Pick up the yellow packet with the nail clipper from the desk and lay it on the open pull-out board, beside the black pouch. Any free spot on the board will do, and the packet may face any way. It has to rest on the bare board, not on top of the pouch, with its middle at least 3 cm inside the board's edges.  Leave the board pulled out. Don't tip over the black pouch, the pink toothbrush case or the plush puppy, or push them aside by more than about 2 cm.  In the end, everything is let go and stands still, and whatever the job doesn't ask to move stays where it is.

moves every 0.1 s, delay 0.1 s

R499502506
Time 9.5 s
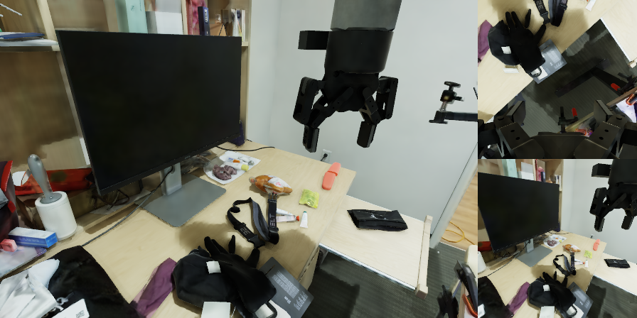C527 R540540338501600496597499524085

R496508522500504500500
R492518546500508500500
R491529570501512500500
R495542588501515500500
R502554601501518500500
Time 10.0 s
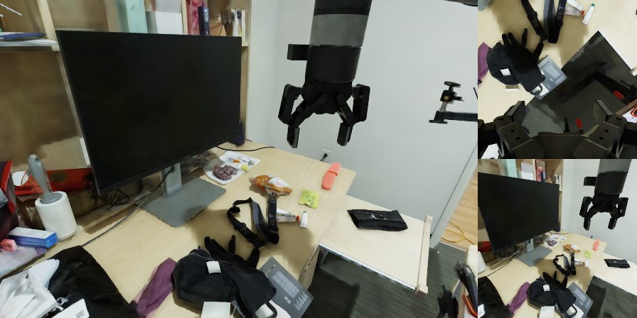C527 R537549360501600498599500511085

R512567608500519500500
R523578609500520500500
R534586603501520500500
R542591593501520500500
R548591579501519500500
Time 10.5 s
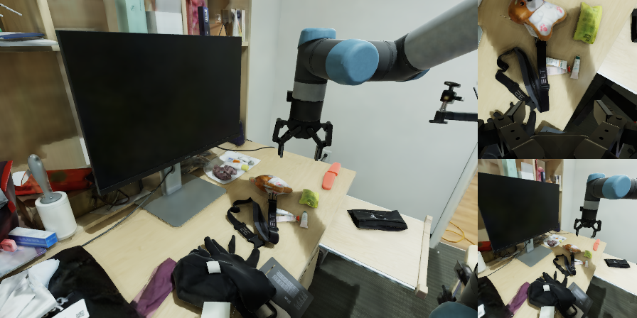C527 R548584409500600499598500480085

R549586563500517500500
R545574546500515500500
R536558531500511500500
R523538517500507500500
R511518507
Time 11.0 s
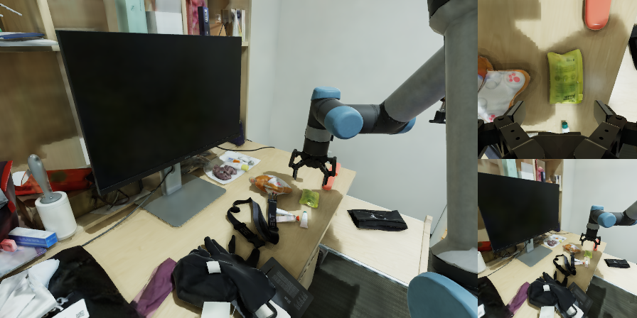C527 R566615430500600501592500460085

R503505501
hold
R501502499
R501502499
R501501499
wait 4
R503504501500499500500
R506508504500497500500
R507512504500496500500
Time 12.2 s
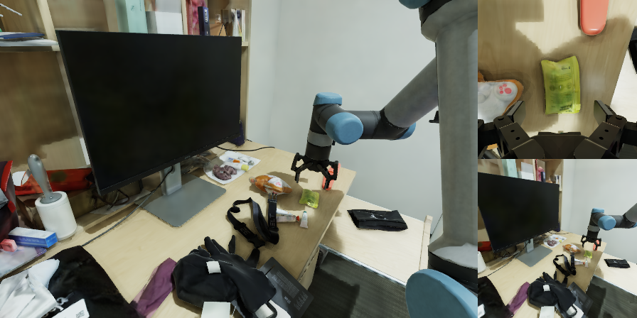C527 R568618431500600500592500460085

R505513503500496500500
R503514502500497500500
R502514501500497500500
R501515500
R500515500
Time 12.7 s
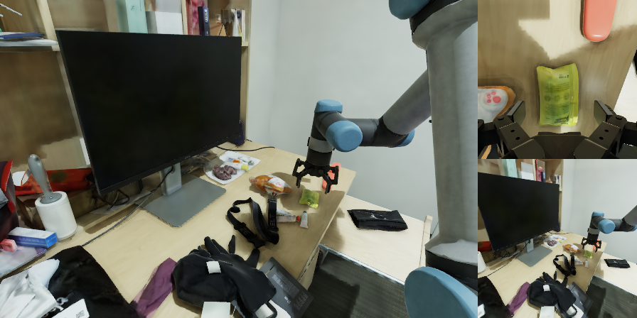C527 R569623432500600500594500465085

R500514500
R500512499
R500510499499500500495
R500509499499500500495
R500507499500500500491
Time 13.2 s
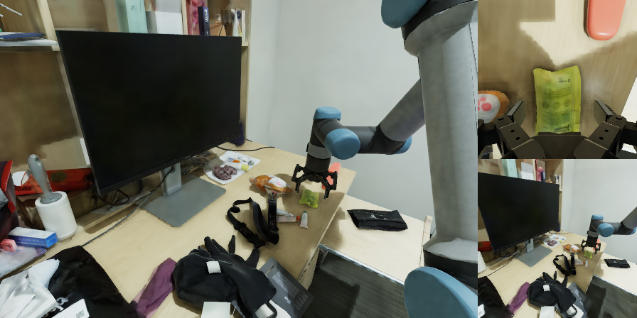C527 R569628432500600500594500465080

R500505499
R500503499500500500490
R500502500500500500494
R500501500500500500494
hold
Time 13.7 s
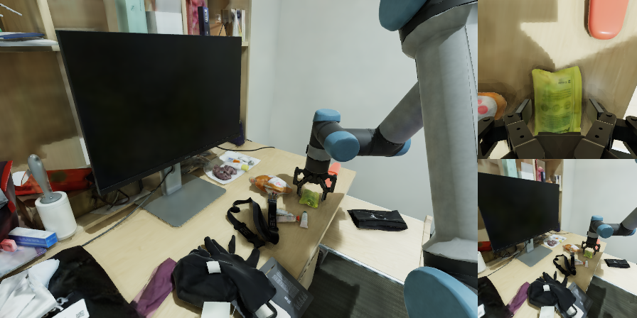C527 R569629432500600500594500465070

R500501499499500500480
R500501499500500500480
R500501500500500500481
R500501500500500500495
hold
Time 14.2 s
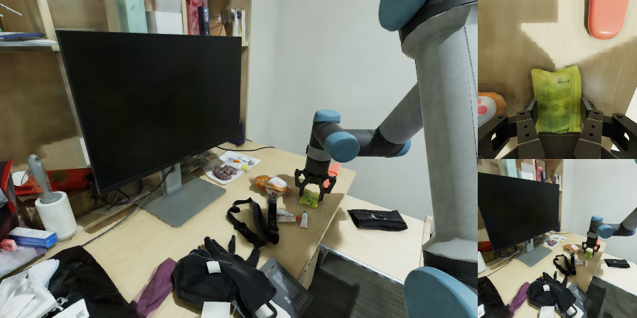C527 R569630432500600500594500465051

R500500499
R500499499
R500498499
R500494500
R500491500
R500486500
R500483501
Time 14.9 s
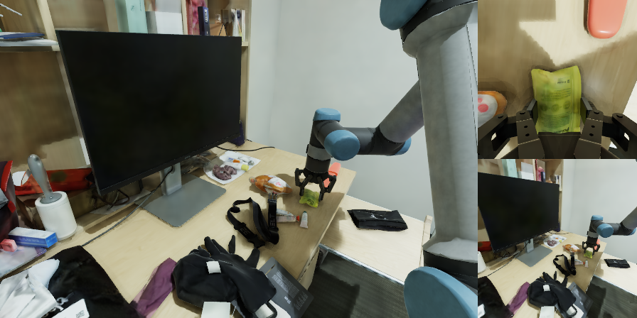C527 R569628431500600499594500465050

R500480501
R500480502
R500480502
R500480503
R500485502
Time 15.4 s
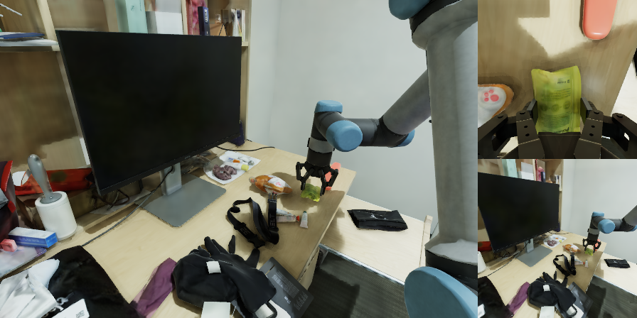C527 R569621431500600499594500465050

R500490503
R500495502
R500495502
R500495502
R500495502
R500497502
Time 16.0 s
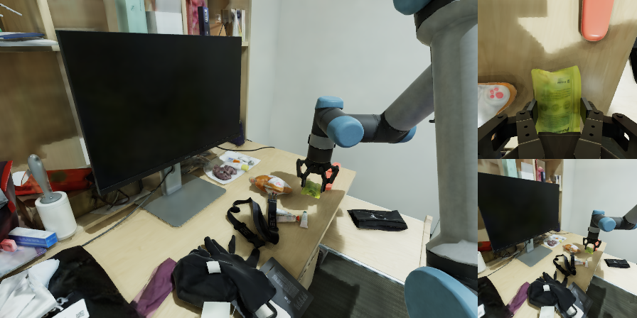C527 R569619431500600499594500465050

R500498501
hold
hold
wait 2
R508501496
R530503484
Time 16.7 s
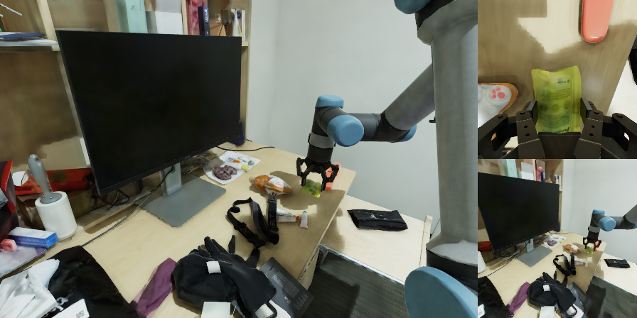C527 R570619431500600500594500465050

R557505467
R577506449
R581507434
R574507426
R560506426
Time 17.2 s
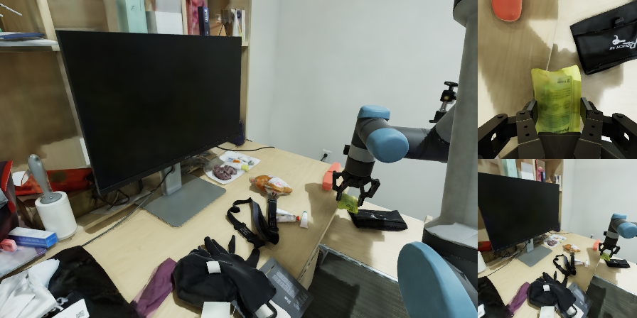C527 R601622407500600500594500465050

R542505437
R524503458
R509502481
R502500495
hold
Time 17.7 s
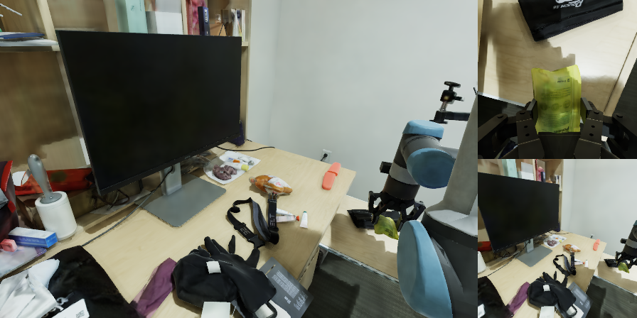C527 R612623390500600500594500465050

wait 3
R500506500
R500512500
R500516500
R499517499
R499517499
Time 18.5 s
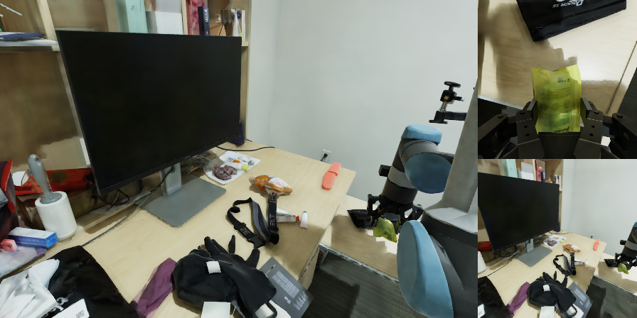C527 R613627390500600500594500465050

R499517498
R499517498
R499517498
R499518499
R500517499
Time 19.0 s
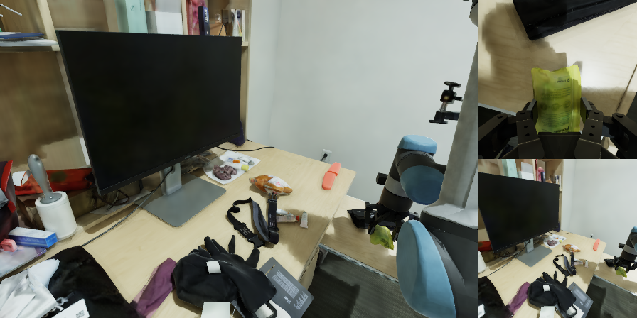C527 R612634390500600500594500465050

R500517499
R500517499
R499517499
R499517500
R500515500
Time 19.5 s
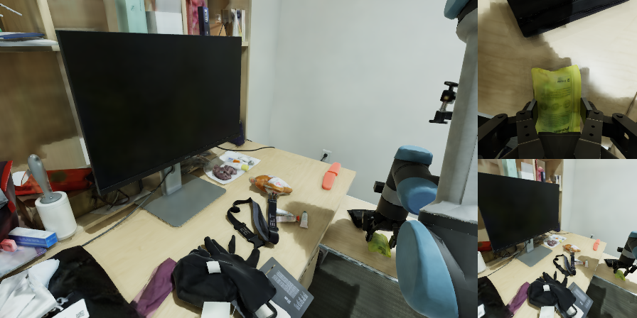C527 R612641390500600500594500465050

R500514500
R500511500
R500510500
R500507500
R499506500
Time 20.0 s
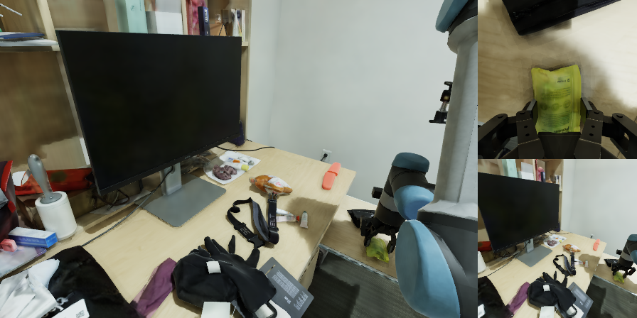C527 R612646390500600500594500465050

R500504500
R500503500
R500502500500500500519
R499503500500500500519
R499502500500500500518
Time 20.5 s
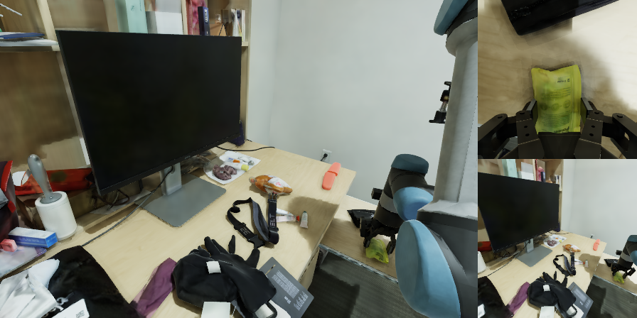C527 R612646390500600500594500465062

R500501499500500500506
R500497500
R500495500
R500490500
R500487500
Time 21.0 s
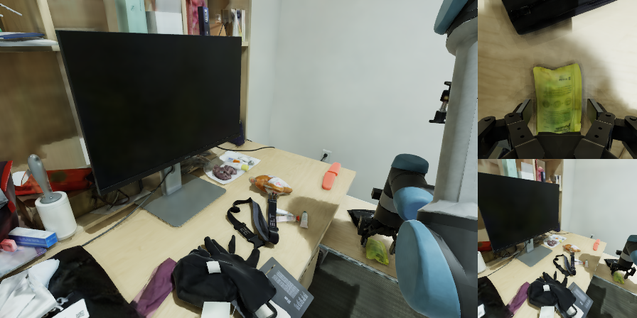C527 R612645390500600500594500465069

R500484500
R500484500
R500484500
R500484500
R500483500500500500516
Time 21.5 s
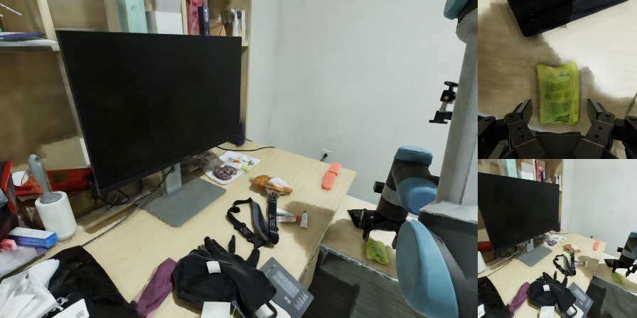C527 R612639390500600500594500465069

R500483500500500500516
R500484500500500500516
R500484501
R500489501
R500494501
